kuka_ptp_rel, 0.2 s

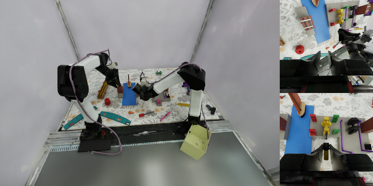R joints 62 104 55 -6 51 42, 281 -20 61, 86 -4 -51, 0 -100 8, 23. L joints -10 86 73 -57 27 -7, 280 174 173, 23 -50 -83, -21 -86 46, 30. Camera -381 67 707, 73 -6 -69, -8 -100 0

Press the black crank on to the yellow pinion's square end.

R: PTP_REL {A1 -0.06, A2 0.15, A3 0.19, A4 -0.15, A5 0.03, A6 -0.07}
R: GRIP(0.0)
L: PTP_REL {A1 1.51, A2 1.54, A3 0.99, A4 -1.51, A5 1.76, A6 -1.63}
L: GRIP(31.1)
